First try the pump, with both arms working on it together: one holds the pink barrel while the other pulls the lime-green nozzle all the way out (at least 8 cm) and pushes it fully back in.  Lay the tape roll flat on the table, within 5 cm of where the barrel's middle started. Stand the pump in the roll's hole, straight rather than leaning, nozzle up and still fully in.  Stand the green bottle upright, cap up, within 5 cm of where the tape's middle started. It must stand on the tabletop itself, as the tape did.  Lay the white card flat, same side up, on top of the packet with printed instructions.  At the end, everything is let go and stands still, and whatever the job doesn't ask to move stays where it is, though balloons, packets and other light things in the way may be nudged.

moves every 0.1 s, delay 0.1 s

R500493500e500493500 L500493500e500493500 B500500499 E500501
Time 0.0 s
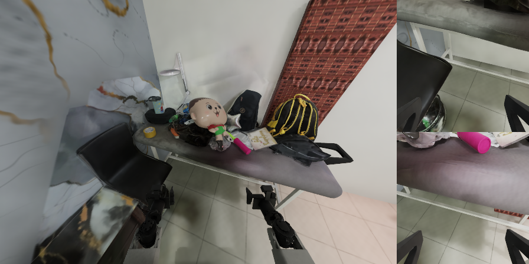C537 R583659326502537593600498498089e574646167 L456658327498536593600500502089e465646167 E500538

R499485500e502486500 L499484500e499486501
R499479500e501480500 L499478500e499480501
R499478500e501478500 L499476501e500478501
R500477500e501478500 L499475501e500478501
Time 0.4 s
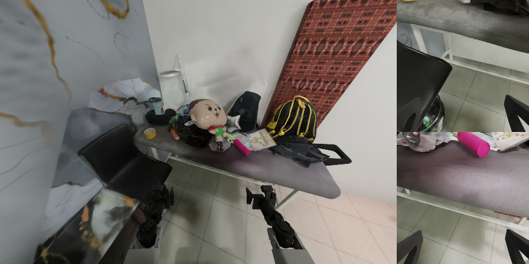C537 R581658325503537593600498498089e572646167 L454658327498536593600500502089e462646168 E500538

R500477500e501478500 L499475500e500478501
R499477500e501478500 L499475501e500478501
R500477500e501478500 L499475501e500478501
R500477500e501477500 L499475501e499478501
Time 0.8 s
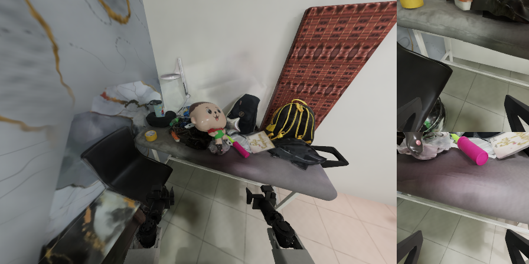C539 R580657329503537593600498498089e571644170 L452656330498536593600500502089e461644171 E500538

R500477501e501478500 L499475501e499478501
R500477500e501477500 L499475501e499478501
R500477500e501477500 L499475501e500478501
R500478500e501477500 L499475501e500478501
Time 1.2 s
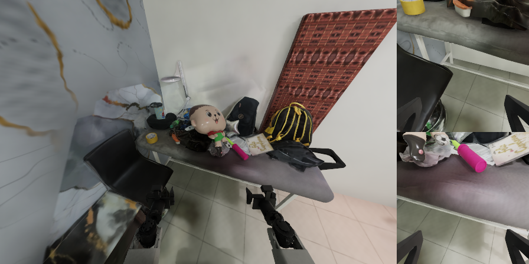C538 R578657326502537593600498499089e571645167 L451657326497536593600500503089e461645167 E500538

R500477500e501478500 L499476500e500478500
R500477500e501478500 L499476500e500478500
R500477500e501478500 L499476501e500478501
R500477500e501477500 L499475501e500478501
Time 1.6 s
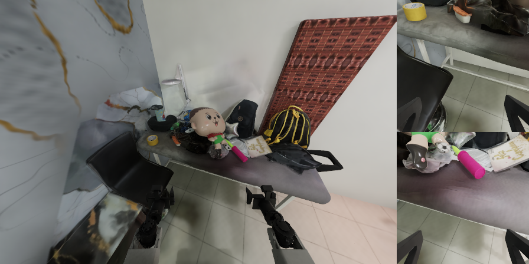C538 R579659325503537593600498498089e570646166 L451658326498536593600500502089e460646167 E500538

R499477500e501477500 L499475500e500477501
R500477500e501478500 L499476500e500478500
R500477501e500478501 L499475501e499478501
R499478500e500478500 L499476501e499478501
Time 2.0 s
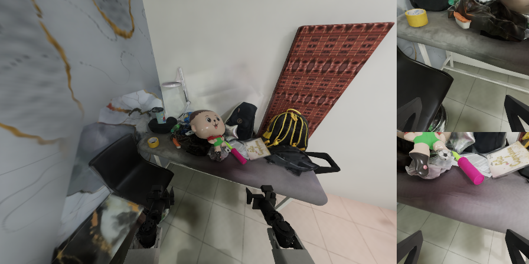C538 R578661330503537593600498498089e569648171 L450660331498536593600500502089e459648172 E500538

R500477500e500477500 L499475501e500478501
R500478500e501477500 L499476500e500478500
R500477500e500478500 L499476500e500477500
R500477500e500478500 L499476500e500478501
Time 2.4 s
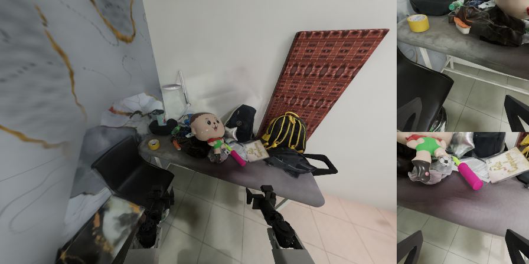C538 R578662328503537593600498498089e569649169 L451661329498536593600500502089e459649170 E500538

R500478500e500478500 L499476501e500478501
R500477501e501478500 L499476501e500478501
R500477500e501477500 L499476501e500477501
R500477500e500477500 L499476500e500477500
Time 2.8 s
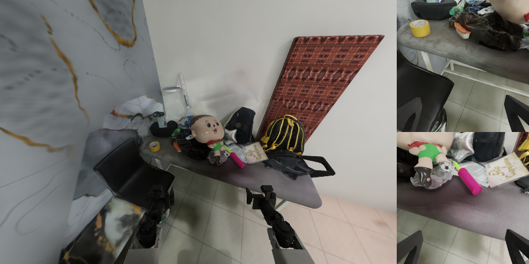C538 R579659326502537593600498498089e571646167 L452658326497536593600500503089e462646167 E500538

R499480500e500480500 L499479500e500480500
R500487500e500487500 L499486500e500487500
R500494500e501494500 L500492501e499494501
R500497500e500497500 L500497501e499498501
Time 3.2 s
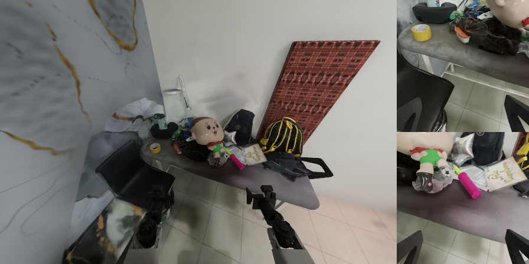C538 R579657324503537593600498498089e571644166 L452656325498536593600500502089e461644166 E500538

Re500499500 L499498500e500499500
Re500499500 Le500499500
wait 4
B504502498
B509504496
B513506494
B517508494
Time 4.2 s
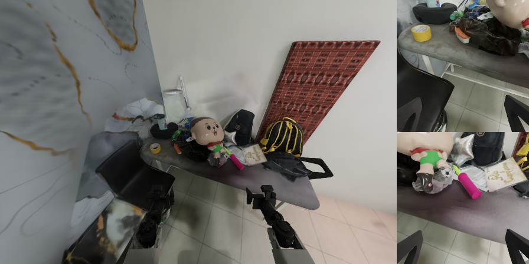C538 R579657325503537593600498498089e570644167 L452656326498536593600500502089e461644167 E500538

B518508493
B518508492
B518508493
B518508493
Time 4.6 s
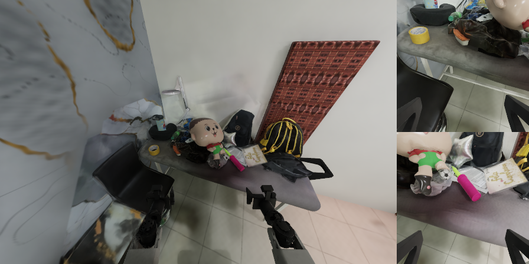C538 R576658324503537593600498498089e567646165 L449657325498536593600500502089e458646166 E500538

B518509492
B518509493
B518509493
B519508492
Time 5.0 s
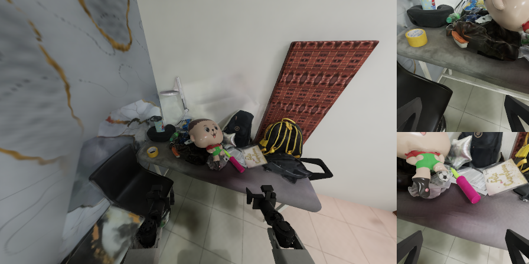C538 R576659325502537593600498498089e568646166 L449658326497536593600500503089e459646167 E500538

B519508493
B519508493
B518508493
B518509492
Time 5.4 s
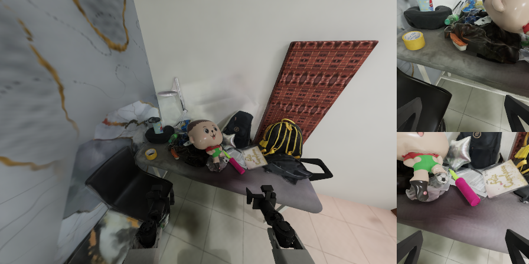C538 R578661329503537593600498498089e569649170 L450660330498536593600500502089e459649171 E500538

B518509492
B518509492
B518509493
B518508493
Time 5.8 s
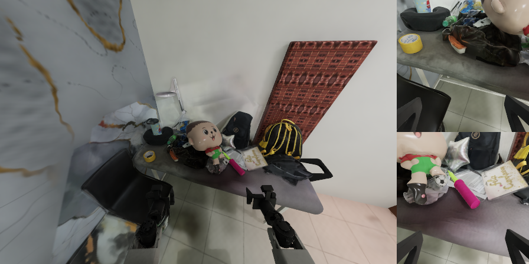C538 R578658329503537593600498498089e569646170 L451657330498536593600500502089e460646171 E500538

B518508493
B518508493
B518508493
B518509492
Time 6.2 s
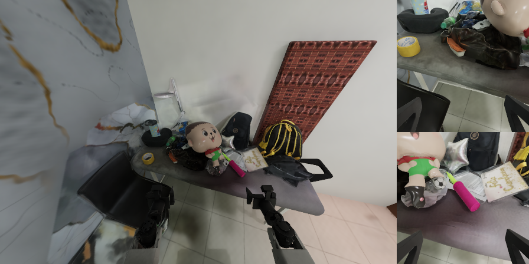C539 R577662326502537593600498498089e569649168 L450661327498536593600500502089e459649168 E500538

B519509492
B519509492
B519508493
B518508493
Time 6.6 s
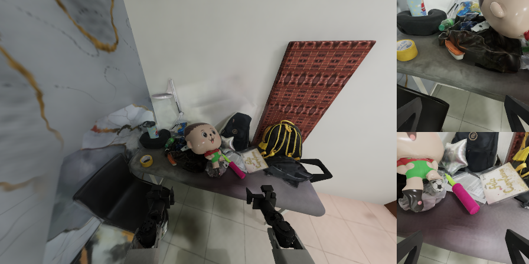C538 R580659326503537593600498498089e571646167 L453658327498536593600500502089e461646168 E500538

B518508493
B518508493
B518509493
B518509493
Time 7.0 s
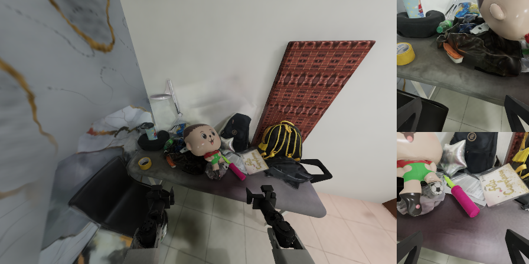C538 R578658326503537593600498497089e568645167 L451657328499536593600500501089e459646169 E500538

B518509492
B518509492
B518508492
B518508493
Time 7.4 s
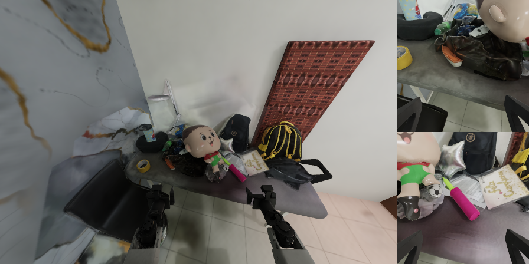C538 R579658325504537593600498497089e569646166 L452658327499536593600500501089e459646168 E500538

B518508493
B518508493
B518509493
B518509493
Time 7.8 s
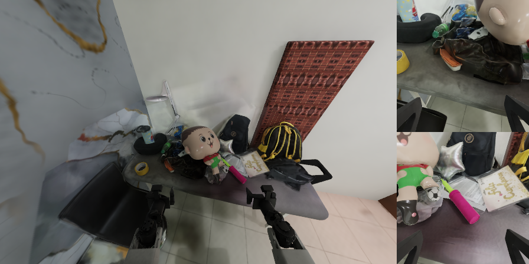C538 R579660325503537593600498498089e570648166 L452660326498536593600500502089e461648167 E500538

B518509492
B519509492
B519508492
B519508493
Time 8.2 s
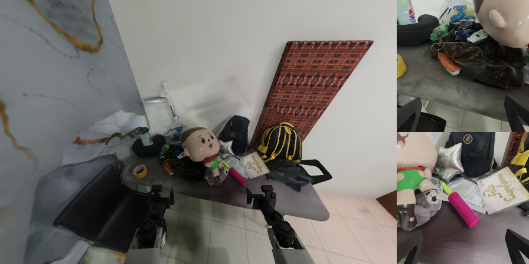C539 R580665326503537593600498498089e571653167 L453664327498536593600500502089e461653168 E500538

B518508493
B518509493
B518509493
B518509492
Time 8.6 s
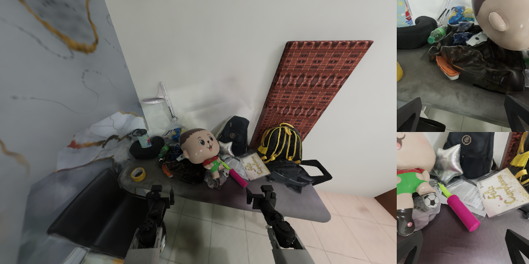C538 R579658324503537593600498498089e570645165 L452657325498536593600500502089e461645166 E500538

B518509492
B518508492
B518508493
B518508493
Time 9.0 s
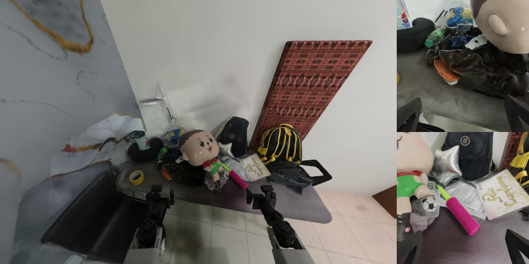C538 R579659321503537593600498498089e570646162 L452658322498536593600500502089e461646163 E500538

B518509493
B518509493
B518509493
B518509493
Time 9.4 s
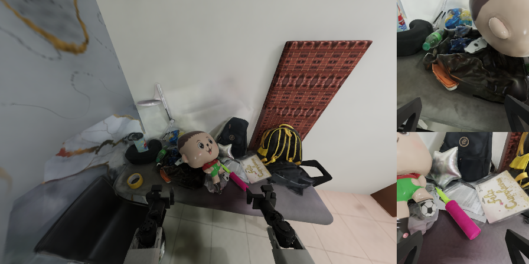C538 R577658327504537593600498497089e567645168 L450657329499536593600500501089e457645170 E500538

B518509493
B518508492
B518508492
B518508492
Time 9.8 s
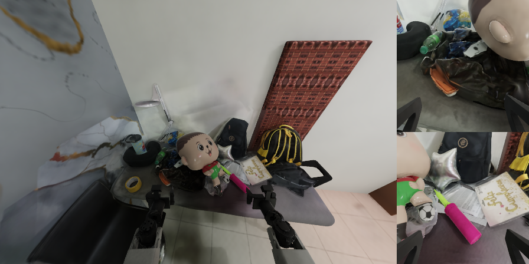C538 R580656326501537593600498500089e574644167 L453656325496536593600500504089e464644166 E500538

B518509493
B518509493
B518509493
B518509493
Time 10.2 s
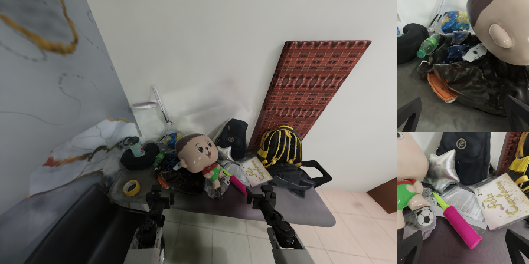C538 R578659326503537593600498497089e569647168 L451658328498536593600500502089e459647169 E500538

B518509493
B518508492
B518508492
B518508492
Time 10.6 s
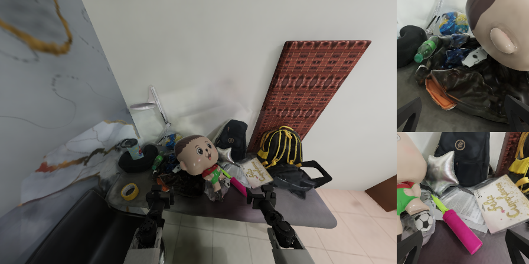C538 R580659325502537593600498499089e573646167 L453658325497536593600500503089e464646166 E500538

B518509493
B518509493
B518509493
B518509493
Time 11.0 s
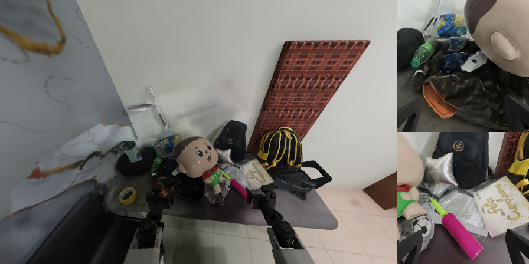C538 R577658325503537593600498498089e568646166 L450658326498536593600500502089e458646167 E500538

B518509493
B518509492
B518508492
B518508492
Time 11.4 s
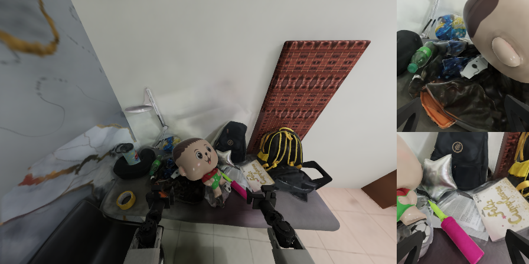C538 R580657324502537593600498499089e573644165 L453656324497536593600500503089e463644165 E500538

B518508493
B518509493
B518509493
B518509493
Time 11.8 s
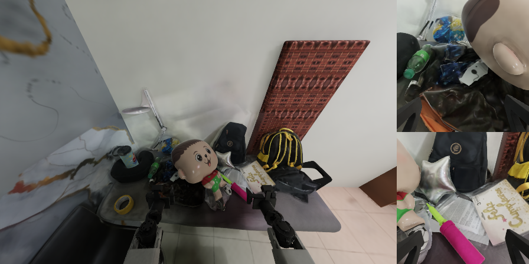C538 R577663325503537593600498498089e568651166 L449663326498536593600500502089e458651166 E500538

B518509492
B518509493
B518509493
B518509492
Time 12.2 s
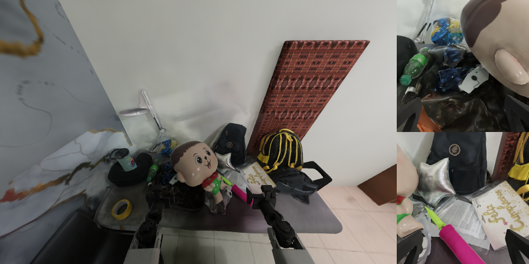C538 R579660327502537593600498498089e571647168 L452659328498536593600500502089e461647169 E500538

B514506495
B509504497
B505503498
hold
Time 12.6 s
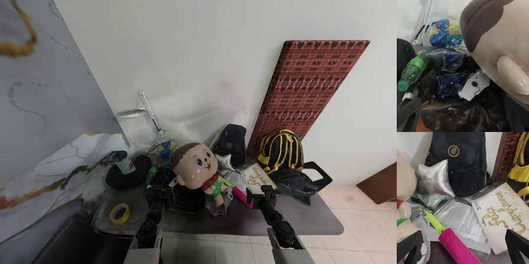C538 R579659325503537593600498498089e569647166 L452658326498536593600500502089e460647167 E500538

hold
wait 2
R494500506500496497500
R489500511501492493500
R484500518501486488500
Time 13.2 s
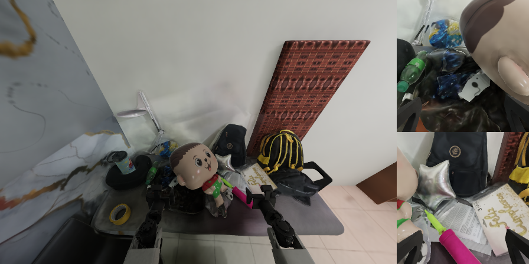C538 R579657328498536593600495504089e580645170 L454656325496536593600500504089e466645166 E500538

R482503522500482485500
R482507522498481484500
R484509521497482484500
R487514517495483484495
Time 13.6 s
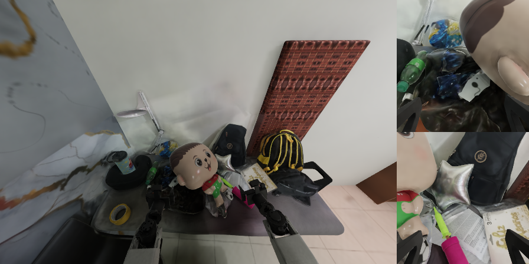C538 R570659335482540590592476529089e596646179 L454656325496536593600500504089e466645166 E500538

R489518515493484483495
R495522513490485483495
R498524511488487484500
R506525509486490485500
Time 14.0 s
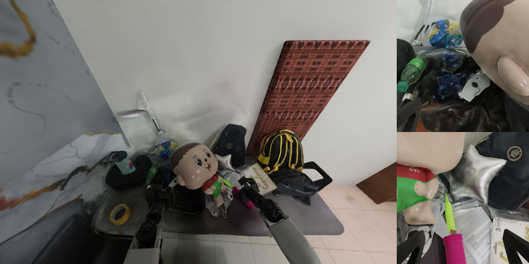C538 R564669339473557578577464553083e612645193 L454656325496536593600500504089e466645166 E500538

R509527506484492485500
R514527504483495486500
R518525503482498487500
R521522501481502489494
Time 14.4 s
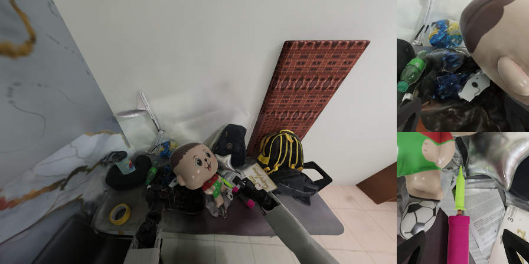C538 R566680338478576561566466567083e622643206 L454656325496536593600500504089e466645166 E500538

R522519500481505490494e454521513
R522515500481508491495e408538501
R519520494478513492500e381544500
R511528483473515495500e372540503
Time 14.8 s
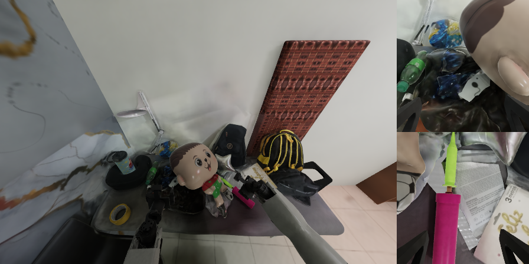C538 R574684341490588547564469571075e616645214 L454656325496536593600500504089e466645166 E500538

R515528482473517494500e378533508
R516522484477516495500e399524509
R512519484480514497500e419517508
R504515486485511499500e438511507
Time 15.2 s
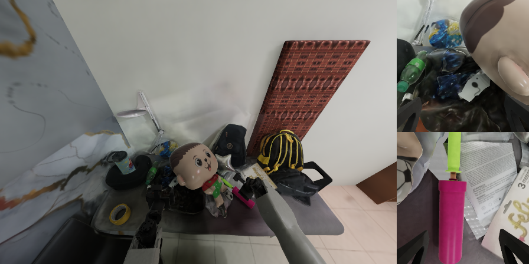C538 R578689338499594533569476569075e597652214 L454656325496536593600500504089e466645166 E500538

R499510490490507500500e458506505
R494505496496503501500e479502503
R495501500
R501499500
